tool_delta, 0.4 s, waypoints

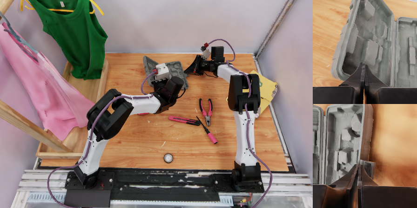R 155 819 700, -73 46 50, 63 75 23, 3. L -15 751 573, -33 23 91, 94 0 34, 0. Camera 854, -2 86 51, 100 2 0

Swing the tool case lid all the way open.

R494515501495499501502 L454484500495499500500
